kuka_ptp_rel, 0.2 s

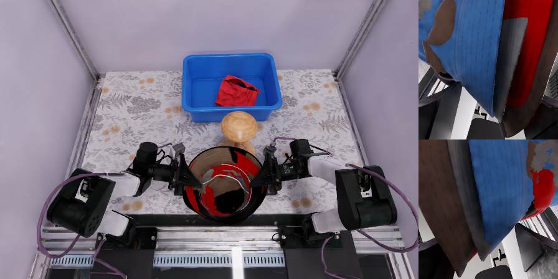R joints 7 82 28 -27 -78 12, 139 -117 126, -7 97 -22, -1 -22 -98, 69. L joints -22 81 16 32 69 -62, 142 73 124, -6 -97 -22, 2 -23 97, 70. Camera -186 16 976, 51 1 -86, 0 -100 -2

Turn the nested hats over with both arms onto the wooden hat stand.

R: PTP_REL {A1 -0.05, A2 -0.24, A3 -0.19, A4 0.07, A5 -0.01, A6 0.06}
R: GRIP(60.0)
L: PTP_REL {A1 0.03, A2 0.24, A3 -0.09, A4 0.49, A5 0.23, A6 -0.08}
L: GRIP(62.0)
